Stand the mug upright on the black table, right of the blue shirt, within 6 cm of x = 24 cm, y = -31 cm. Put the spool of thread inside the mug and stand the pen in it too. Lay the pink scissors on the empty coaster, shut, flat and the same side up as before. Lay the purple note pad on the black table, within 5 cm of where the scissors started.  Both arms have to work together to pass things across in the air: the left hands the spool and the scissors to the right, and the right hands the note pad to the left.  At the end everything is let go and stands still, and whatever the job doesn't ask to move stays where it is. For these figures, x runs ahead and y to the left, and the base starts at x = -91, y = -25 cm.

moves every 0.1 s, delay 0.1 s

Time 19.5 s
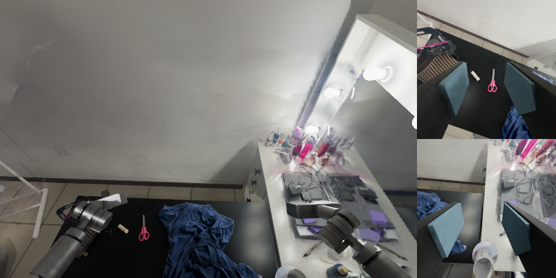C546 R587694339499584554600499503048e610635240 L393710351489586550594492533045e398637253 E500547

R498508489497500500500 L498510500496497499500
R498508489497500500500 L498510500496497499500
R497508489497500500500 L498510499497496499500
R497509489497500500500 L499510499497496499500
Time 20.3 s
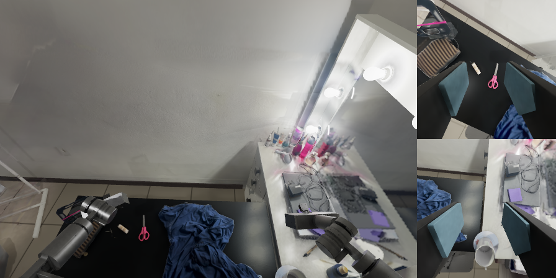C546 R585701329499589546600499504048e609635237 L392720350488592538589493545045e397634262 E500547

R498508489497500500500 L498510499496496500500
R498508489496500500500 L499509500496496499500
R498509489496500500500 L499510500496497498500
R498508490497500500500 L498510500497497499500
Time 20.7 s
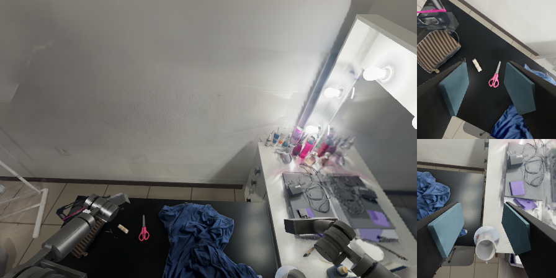C546 R584705324499591541600499504048e609636236 L391725350487594532587495550045e397632268 E500547

R497508489497499500500 L498509500497496499500
R498508489497499500500 L499510499496496499500
R498508489497500500500 L499510500496497499500
R498509489497500500500 L499510500496497499500
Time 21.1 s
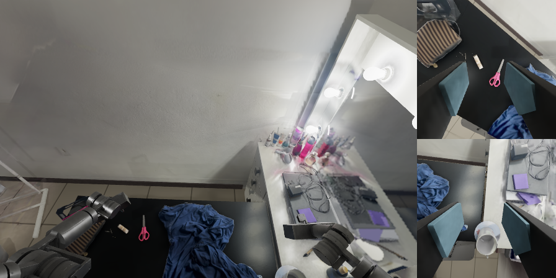C546 R583708320499593537600499504048e608636234 L390730349487596526583496555045e397627276 E500547

R498509489497500500500 L499509501497496499500
R498508489497500500500 L499509500497496499500
R497508489497500500500 L498508500496497499500
R498510489497500500500e506517500 L499511500496497498500
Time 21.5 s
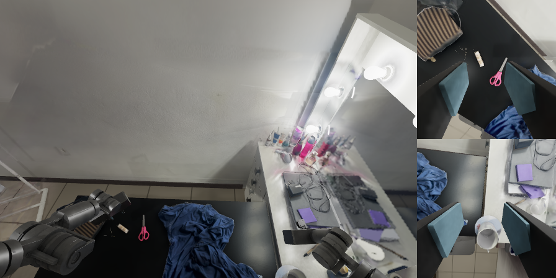C546 R588710320499595532600499506048e615636239 L395732351488597520579497562045e405620288 E500547

R498510489497499500500e507517500 L498512500497496499500
R499510489497499499500 L499512500497496499500
R498510490497500500500 L500512500496496498500
R497510490497500500500 L499512501497496499500
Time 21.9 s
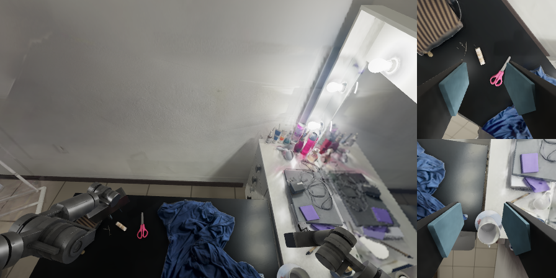C546 R586707311499596527600499507048e616637234 L393730345489598514575499567045e404618286 E500547

R498510490497500500500 L499512501497497499500
R498510489497500500500 L499512499496497499500
R497510490497499500500 L499512500497496499500
R497510490497499500500 L499512500497496498500
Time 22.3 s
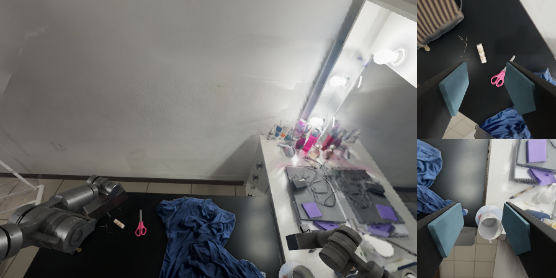C546 R585699307499598522600499507048e615634235 L393723347490599508572502570045e404611293 E500547

R498510490497500500500 L499512500496497498500
R498510489497500500500 L498512500496497499500
R497510490497500500500 L498512500497496499500
R497510490497500500500 L499512500497496499500
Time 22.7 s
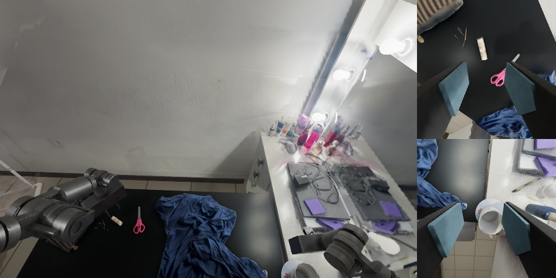C547 R583699302500599517600499507048e613639235 L393724348493600501568504573045e401613297 E500547

R498510490498500500500 L498512500496497499500
R498510490498499500500 L498512500496497499500
R497510489497499500500 L498512500497496499500
R497510490497500501500 L499513500497496499500
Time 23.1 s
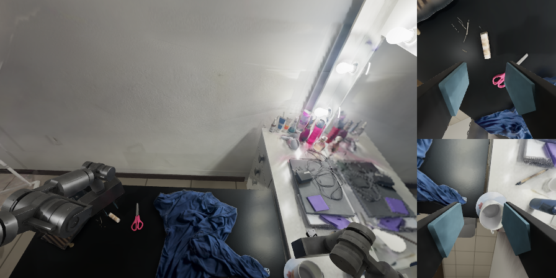C546 R585688297500599512600499508048e615635236 L394715346495600495564508576045e403605299 E500547

R497510491497500501500 L499512500496496499500
R498509492497500500500 L498511500497497499500
R498507495 L498508501
R498506495 L499507501498498499500
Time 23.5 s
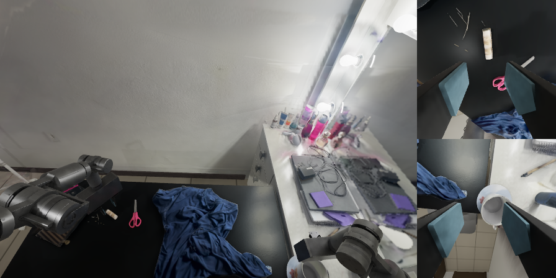C546 R583684292500600508600500508048e613637236 L392711344497599490560510580045e400604299 E500547

R499505493498500500500e490523503 L499507500497497499500
R499507494e488524504 L498509500497498500500
R497507495499500500500 L499507500498498499500
R498506495 L500507500
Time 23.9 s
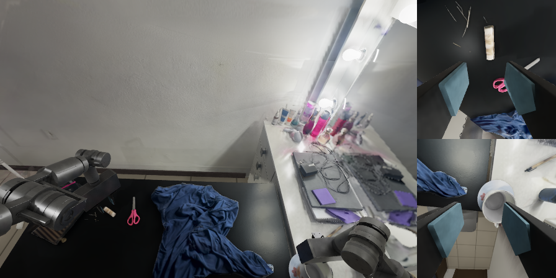C546 R582679288499600506600500508048e609638236 L392707343498599486558512581045e399602299 E500547

R499504495498500500500e491517505 L499505500498499500500
R499505496e491513503 L499506500498498500500
R498504498 L500505502
R499503497499500500500 L499504500498499500500
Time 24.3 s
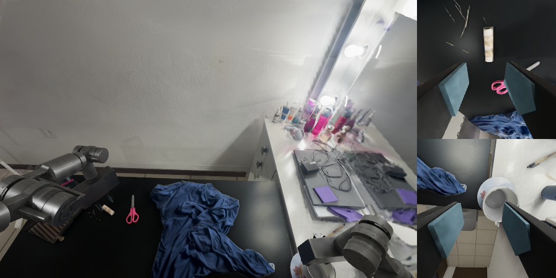C546 R586672292500600504600500508048e611634243 L396700348499599485555513582045e402596305 E500547

R499504497 L500504500
R499504498499500500500e493506499 L499504501500499499500
R499502497e491508501 L499503500
R498502497 L499503500499499500500
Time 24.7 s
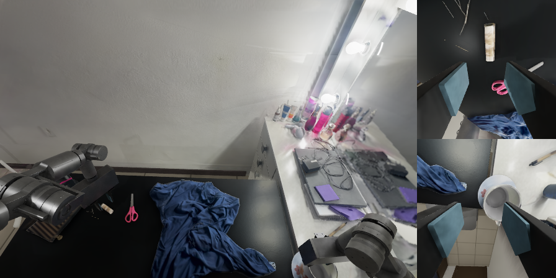C545 R584671289500600502600500508048e607635242 L393700348500599483554514583045e400596306 E500547

R499503499 L503502501e492509498
R500502498499499500500 L499503499498500500500e492508500
R500502498 L499503500e493504503
R499503500 L497504500
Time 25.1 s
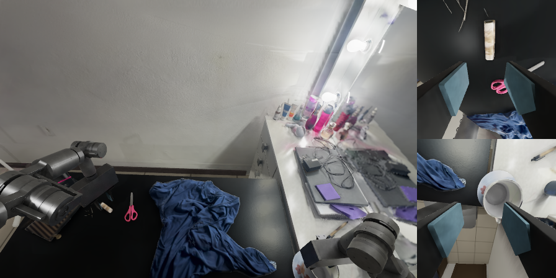C545 R582672286501600501600499509048e603638241 L392700345501598481553515583045e397598303 E500547

R499501498 L499502500499499500500
R499501498 L500502500
R499503499499500500500 L500503501
R500502498 L499502500499499500500
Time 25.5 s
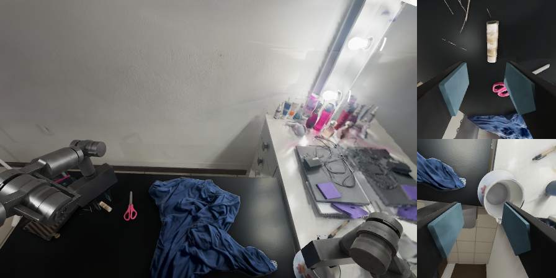C546 R583667285500600501600500509048e604635242 L393696344501598480553516583045e398594304 E500547

R499502499 L499502499
R499503500 L500503500
R500501498 L500502500500499499500
hold
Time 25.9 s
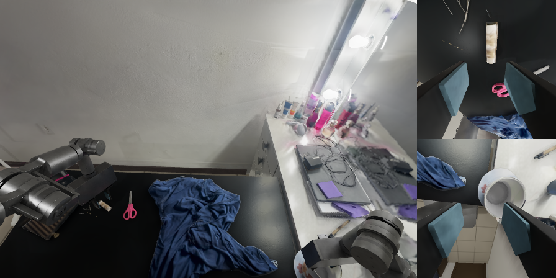C546 R583666285500600500600500509048e603635243 L393695345502598480552516584045e398593304 E500547

Re494503501
Re494503501
hold
hold
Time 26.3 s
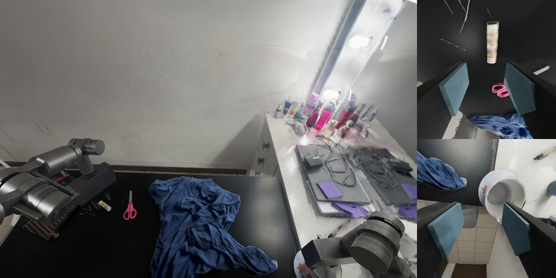C546 R583665285500600501600500509048e602635243 L393695345502598480552516584045e398594304 E500547

hold
L500503500e499503498
L500508502502500500500e496511494
L500515503504500501500e494521487
L500520502506500501500e491529481
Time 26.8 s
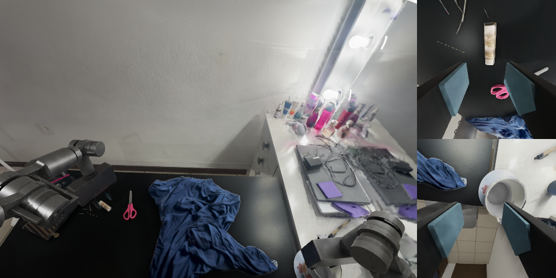C546 R583665285500600501600500509048e602635243 L393697346502598482552514585045e396597302 E500547

L498521500507500501500e490534475
L500520498507499500500e489532474
L499517497507500501500e489528474
L499513496507500501500e490525475
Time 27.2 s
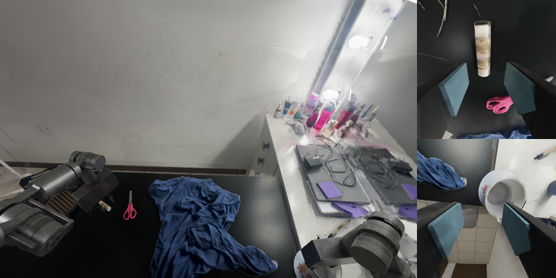C546 R583665285500600501600500509048e602635243 L393705347501600494551505586045e392609293 E500547

L499509495505499500500e493519479
L499505496e496511488
L500502498e498504496
hold
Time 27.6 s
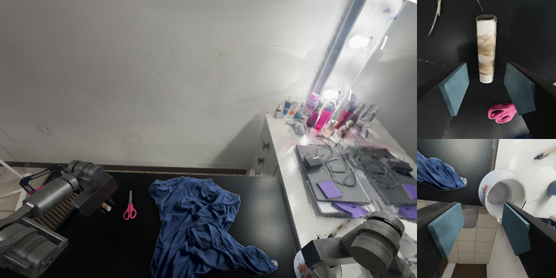C546 R583665285500600501600500509048e602635243 L393708345500600500550500586045e390616285 E500547

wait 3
L501502499
L502502499
L502502499
L501502500
L502502499
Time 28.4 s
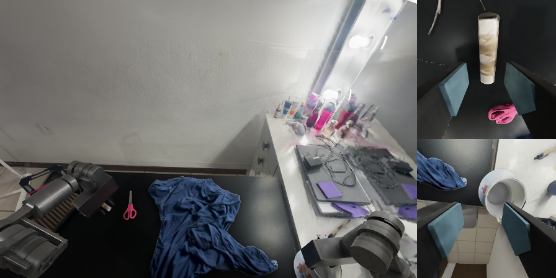C546 R583665285500600500600500509048e602635243 L393708345500600500550500587045e390616285 E500547

L502502499
L502502499
L502502500
L502503500
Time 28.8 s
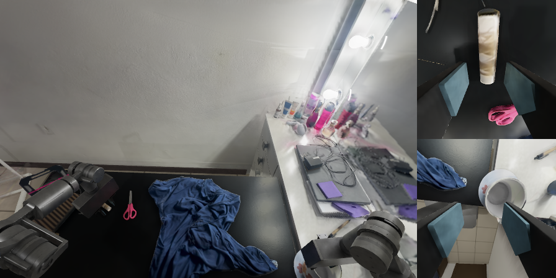C546 R583665285500600500600500509048e602635243 L393709345500600500550500587045e390616285 E500547

L501502499
L501501500
L501502500
L501502501
